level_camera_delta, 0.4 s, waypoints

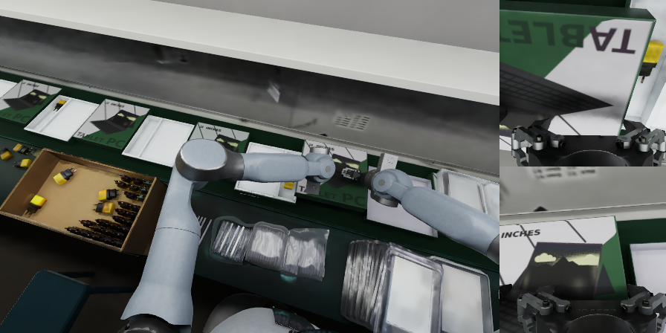R 428 838 469, 7 82 57, 96 10 -26, 103. L 265 836 515, 22 82 53, -97 11 23, 103. Camera 932, 0 85 52, 100 0 0

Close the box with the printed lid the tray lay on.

R433495512500498503500 L450492505498502501500
